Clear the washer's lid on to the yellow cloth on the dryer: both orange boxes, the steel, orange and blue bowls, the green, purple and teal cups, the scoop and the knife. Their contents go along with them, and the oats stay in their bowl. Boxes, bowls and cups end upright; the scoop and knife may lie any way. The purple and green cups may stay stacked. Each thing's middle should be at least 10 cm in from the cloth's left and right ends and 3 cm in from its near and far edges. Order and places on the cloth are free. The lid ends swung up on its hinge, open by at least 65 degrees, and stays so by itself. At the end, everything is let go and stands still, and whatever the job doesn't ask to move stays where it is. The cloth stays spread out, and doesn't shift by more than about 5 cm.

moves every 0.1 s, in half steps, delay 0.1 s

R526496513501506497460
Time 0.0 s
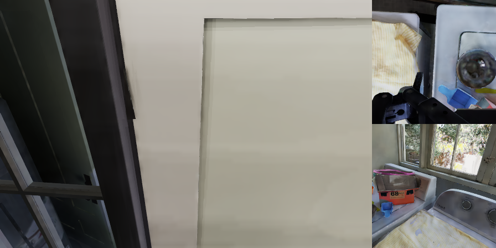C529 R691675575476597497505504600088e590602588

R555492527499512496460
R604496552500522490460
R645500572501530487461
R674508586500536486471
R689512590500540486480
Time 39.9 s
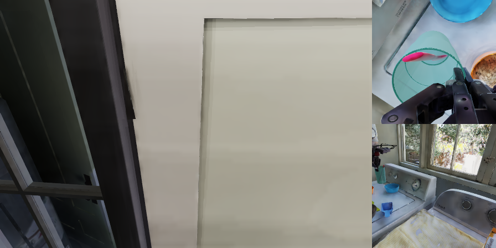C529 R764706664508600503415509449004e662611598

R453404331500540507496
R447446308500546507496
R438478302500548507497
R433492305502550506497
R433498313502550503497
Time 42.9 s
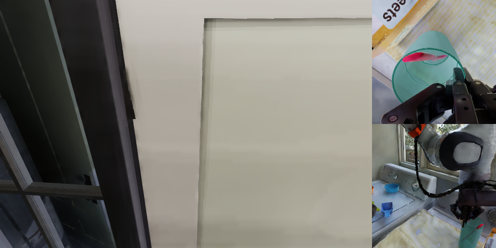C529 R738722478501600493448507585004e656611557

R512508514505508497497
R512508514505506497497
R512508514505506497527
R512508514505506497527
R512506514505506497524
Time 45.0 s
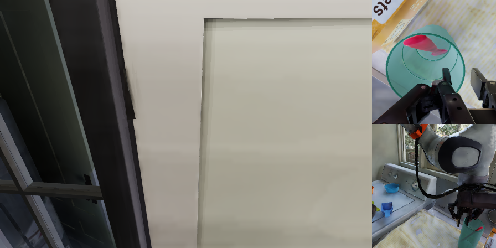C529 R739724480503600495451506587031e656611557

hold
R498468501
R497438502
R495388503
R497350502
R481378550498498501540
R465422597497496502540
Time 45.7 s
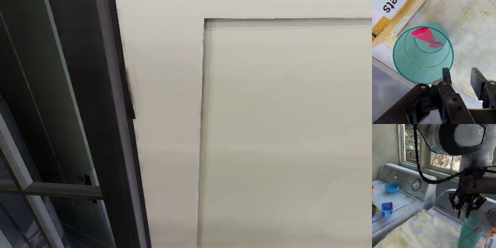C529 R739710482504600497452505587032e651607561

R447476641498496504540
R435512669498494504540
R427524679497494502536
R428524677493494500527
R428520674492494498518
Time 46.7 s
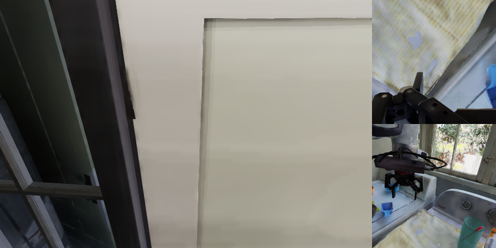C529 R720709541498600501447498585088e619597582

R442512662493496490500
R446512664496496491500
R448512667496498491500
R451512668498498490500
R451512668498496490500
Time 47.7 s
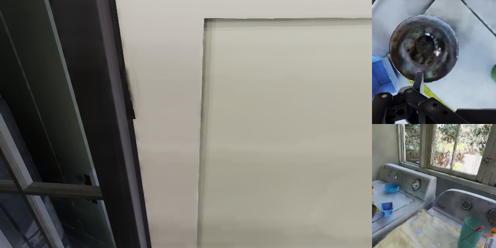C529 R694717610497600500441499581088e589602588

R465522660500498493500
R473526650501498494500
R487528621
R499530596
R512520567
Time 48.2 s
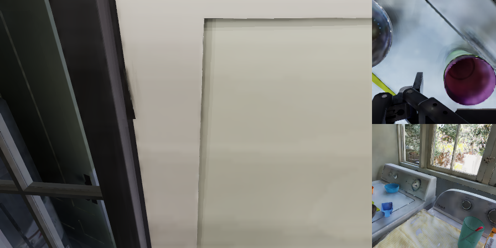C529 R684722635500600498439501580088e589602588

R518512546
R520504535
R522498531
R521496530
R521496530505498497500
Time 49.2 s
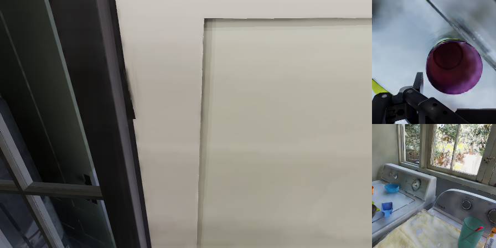C529 R685724642500600501439500579088e596600590

R502500496
R501498497
hold
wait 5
R501522497
R503544498
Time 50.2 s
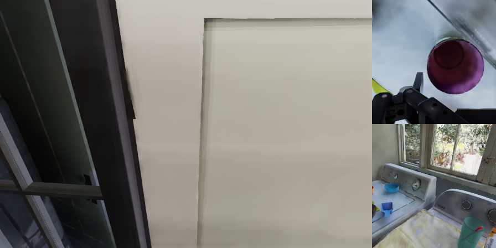C529 R686724642500600500439500579088e597600590

R502568496
R502584496
R498578494
R497566495
R494552495
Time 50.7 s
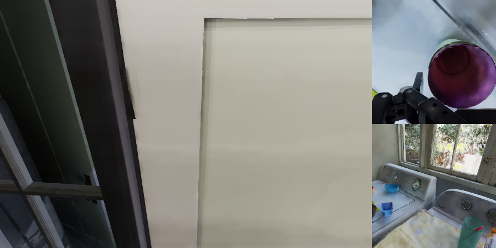C529 R686733642501600501439500579088e604598593

R494542495
R495530493
R495520493
R497514492497500499460
R497510492496500498460
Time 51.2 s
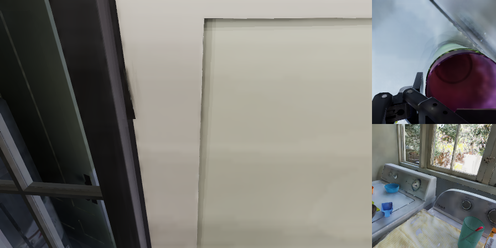C529 R686738642500600502439498579087e609598594

R499510491496500498460
R496512491496500501460
R496512491496500501460
R496512491496500501460
R496512491498502501460
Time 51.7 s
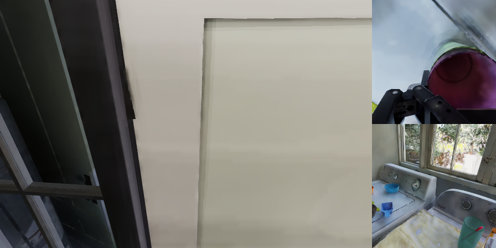C529 R686738642501600501439499579074e609598594

R495512489
R495512489
R495512489
R495512489
R495512489
R495512489
R495512489
R495512489
R495512489
R495512489
R495512489
R495512489
R495512489
R495512489
R495512489
R495512489
R495512489
R495492489
R495470489
R495430489
R494390492
R502350474499504498490
R506326457501510497490
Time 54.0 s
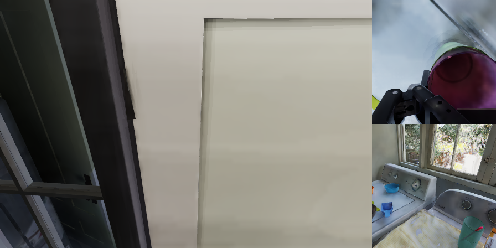C529 R687732640499600500441500581074e604599593

R517352405501522497490
R523386362502532499490
R529432329500540500490
R532466315501544502490
R531490313501544502490
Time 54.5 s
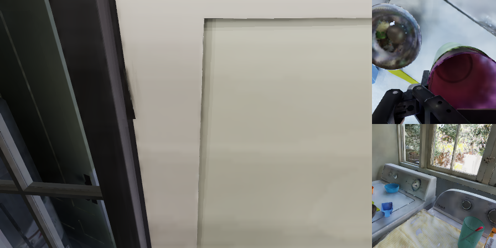C529 R693712620501600499458501591074e586603589

R529502317502544503490
R531506320501544502490
R536508324503544501490
R542512325503544501490
R543516324504544499490
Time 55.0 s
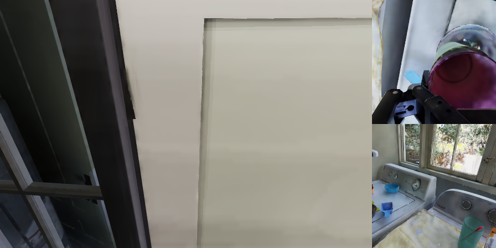C529 R700714585501600498489502599074e589603594

R546516322503546501490
R550516319504548502490
R551516318504548502490
R553516317504550502490
R551518314504552502490
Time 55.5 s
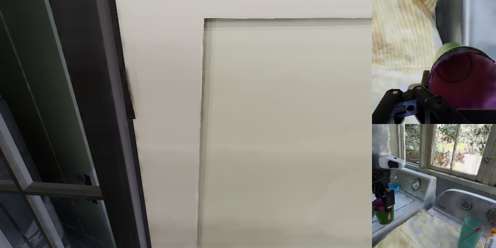C529 R705718551501600499520501598074e606598591

R548520310504552502490
R546522307502554503490
R545522306502554503490
R543524307501554502490
R542526305501552502490
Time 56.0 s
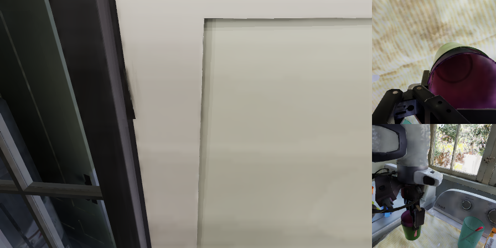C529 R710722517501600500552500585074e626597578

R540528319499548503490
R538528334501544502490
R536540370501536502490
R532548400503528501490
R527550440503518501490
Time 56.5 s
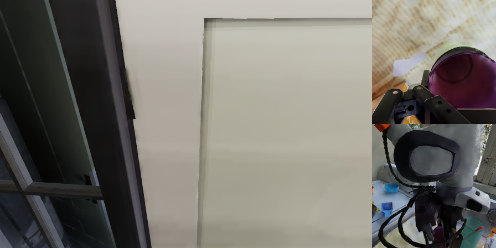C529 R713727489500600498572501569074e640602563

R523546470504510499490
R516536489503506498490
R512526496
R510512498
R508508502
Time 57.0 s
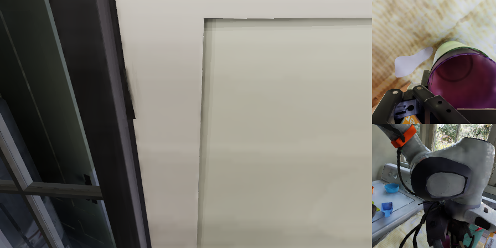C529 R715736482499600499577501564074e648607556

R508508502503504498514
R508508502503504498514
R508508502503504498514
R508506502502502499508
R509500499
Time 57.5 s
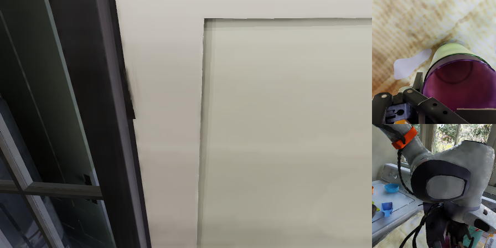C529 R715738483499600500577501564088e648607556

R508494497
R508490497
R503492498
R500496500
R497498502
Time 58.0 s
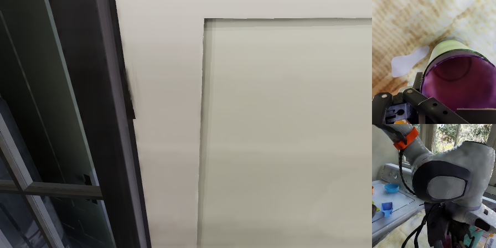C529 R716738482500600499578500563088e649608556

R495500503
R495500503
R495500503
R495500503
R495500503
R497500502
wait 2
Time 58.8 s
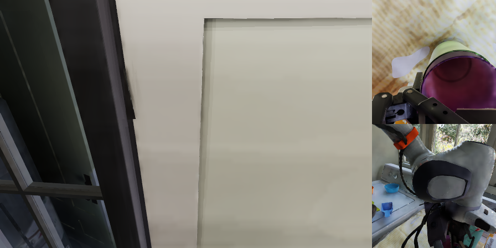C529 R716738482500600500578500563088e649608556

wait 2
R500468500
R500440500
R500390500
R498350501
R492344537497492499460
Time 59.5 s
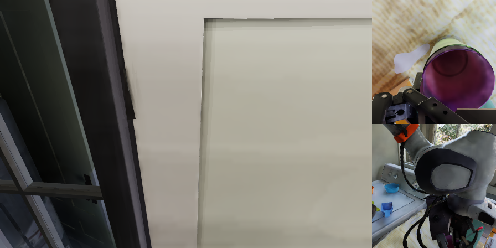C529 R716733482499600501577500563088e648607557

R484356575494484502460
R472408624491474504460
R464456662489466505460
R456496686487462506465
R449516693486460507474
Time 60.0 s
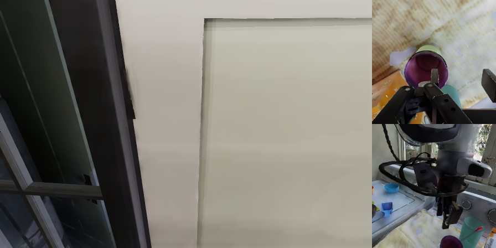C529 R717710498499600500568501573051e634599570

R452522690483460504484
R454522683481462501494
R455522677480462499500
R457522673481462496500
R459520672479462495500
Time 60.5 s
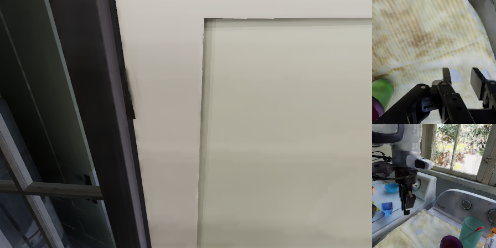C529 R711715535493600496546507589031e619597584

R461520668479462495500
R463520667479462495500
R466520665480462492500
R469522665482462491500
R470524667483464490500
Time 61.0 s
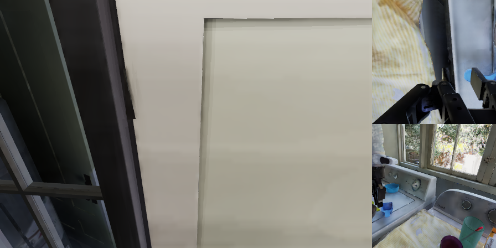C529 R705719569493599486520515597031e605598592

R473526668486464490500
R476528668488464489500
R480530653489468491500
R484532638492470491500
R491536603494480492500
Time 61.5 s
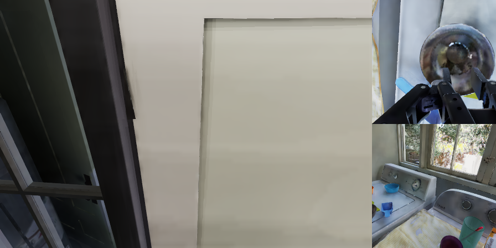C529 R699723601499597477494523597031e599599593

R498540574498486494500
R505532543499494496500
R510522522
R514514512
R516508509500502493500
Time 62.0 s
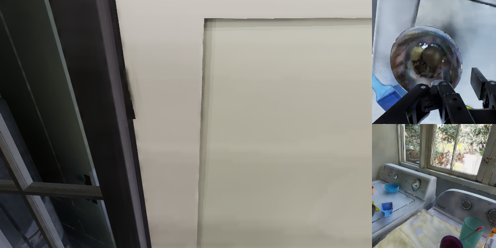C529 R696728612501597475486525596031e602599594

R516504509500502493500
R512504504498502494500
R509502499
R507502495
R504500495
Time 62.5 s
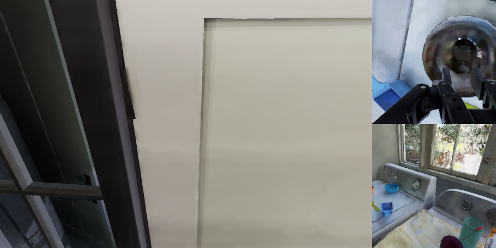C529 R697729614503597475487525596031e603599594

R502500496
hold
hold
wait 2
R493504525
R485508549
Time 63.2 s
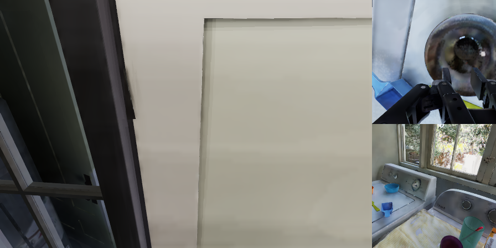C529 R698729613504597475487525596031e604599595

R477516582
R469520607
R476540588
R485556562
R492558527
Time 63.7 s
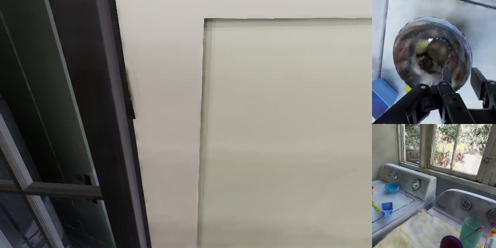C529 R695732626506596474487527596031e608598596

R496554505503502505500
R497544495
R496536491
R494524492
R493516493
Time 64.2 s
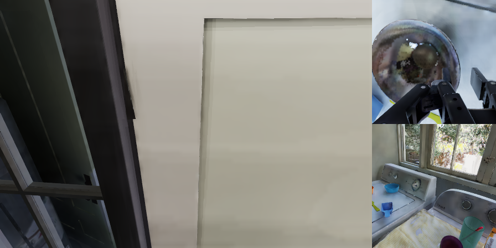C529 R694740628504597475487525596031e618598597

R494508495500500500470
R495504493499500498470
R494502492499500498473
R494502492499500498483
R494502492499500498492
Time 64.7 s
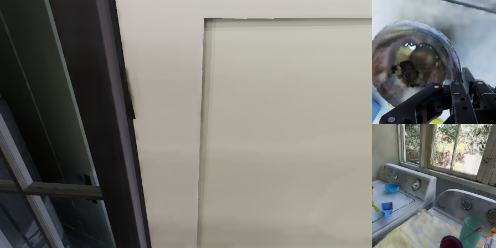C529 R694741628503597476487525596006e619598597

R495502493
R495502493
R495502493
R495502493
R495502493
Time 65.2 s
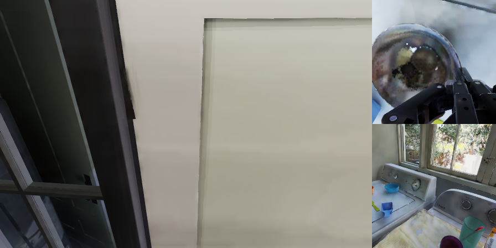C529 R694742628504597476487525596003e619598597

R497502495
R497502495
R498502497
R498502497
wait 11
R499480498
R497458499
R497424485
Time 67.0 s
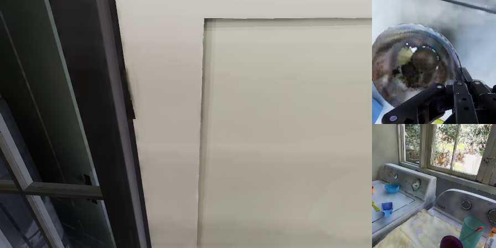C529 R694741627504597475488525596003e617598597

R496392473501502502497
R495392423500504500498
R492404376502508499498
R484432341503510498498
R479456322503512498498
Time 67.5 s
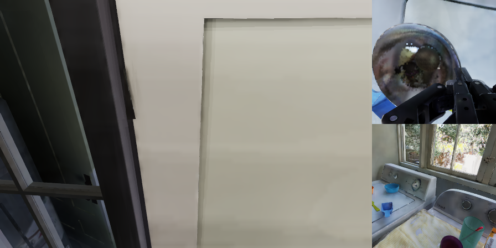C529 R694730613501596473492527596003e603599595

R478470318503514498498
R481476316503514498498
R489478313502512496498
R496482313502512496498
R501484312501510494498
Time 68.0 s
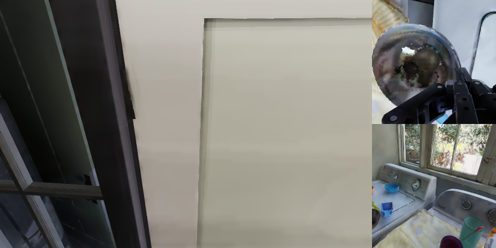C529 R689729578497597474504526597003e590602595

R504486312501510494498
R507486310502512496498
R509490309502512496498
R513492306502512499498
R519494299503512501498
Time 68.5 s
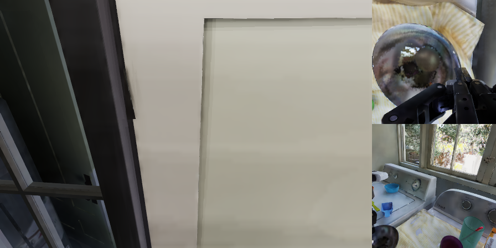C529 R685728543497597474515526595003e596601597

R522496293503514501498
R524500286504514502498
R524504282502514503498
R523508277501514504498
R524512289499512503498
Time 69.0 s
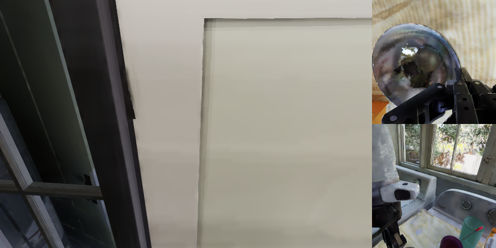C529 R684728509495597476525524594003e614597586

R522516300499510503498
R520530333499508503498
R521540361
R523546406
R522546441
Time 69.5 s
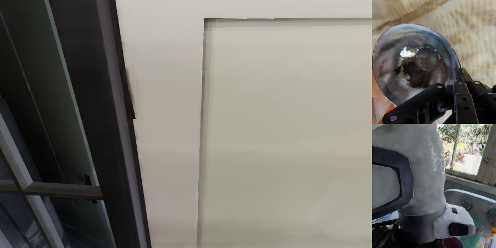C529 R684733481492597477532525591003e629599568

R520540462
R517532471
R515514473
R510510476
R510508479498500501518
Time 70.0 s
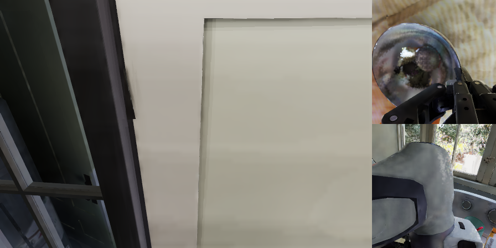C529 R685740478492597477532524592003e635601562

R510508479498500501518
R510508479498500501515
R510502476497500499506
R511496478
R509494482
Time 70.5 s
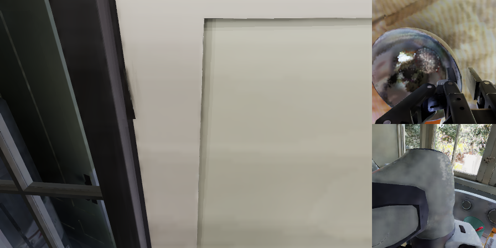C529 R685741477492597477532524592020e636602560

R508494490
R503496498
hold
R498498504
R498498504
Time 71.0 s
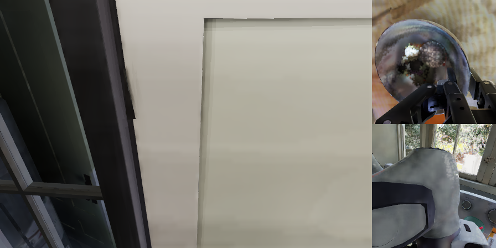C529 R686741475492597476532525592020e637602559

R498498504
R496498505
R495498503
R495498503
R496498505
R498500504
R498500504
R498500504
R498500504
R498498504
R498498504
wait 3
R501468509
R506438515
R509390523
R513352530
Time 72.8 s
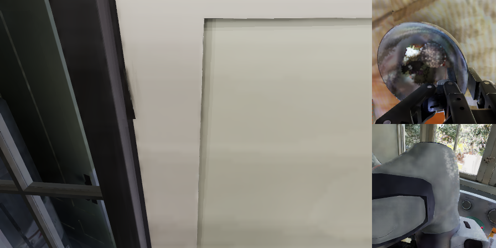C529 R686737476491597476532526591020e635601562

R535368578502488496510
R554400623504476495510
R571448665505466497507
R576484686506462498500
R574504690506462498500
